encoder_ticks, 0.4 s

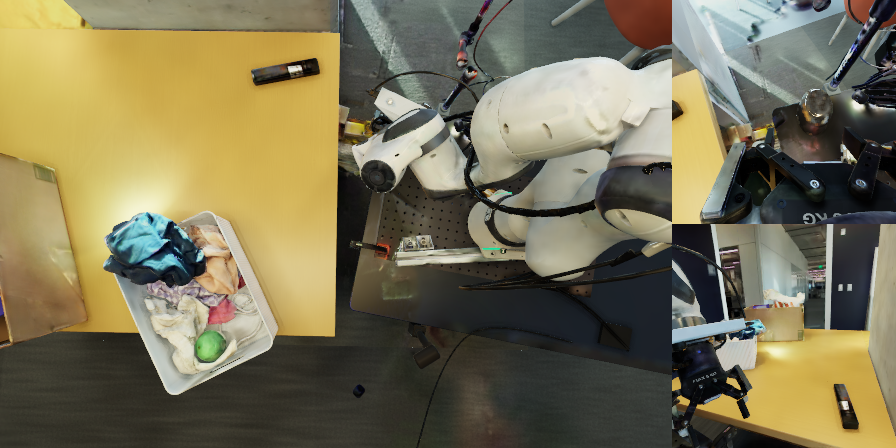R joints -2 -1 -12 -160 -67 137 -32, 303 -187 153, -14 -61 -78, -98 21 1, 88. Camera 392 170 1122, 2 -7 -100, -97 -23 0
2020,2035,1917,229,1286,3607,1683,88

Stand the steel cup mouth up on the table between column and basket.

2012,2004,1908,172,1193,3613,1737,88
